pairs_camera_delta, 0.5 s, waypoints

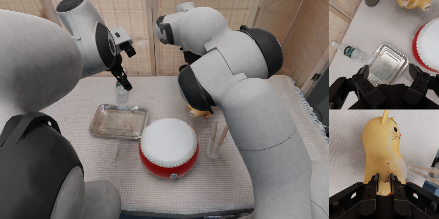R 147 -114 931, 21 91 36, 36 27 -89, 20. L -148 -109 753, 19 39 90, 51 74 -43, 80. Camera 804, -2 -65 -76

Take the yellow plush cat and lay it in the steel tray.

R: position x=-46 y=-75 z=-91 rotation rx=+3.2 ry=+5.9 rz=+6.6 grip=-20 | L: position x=+0 y=+0 z=+0 grip=-1
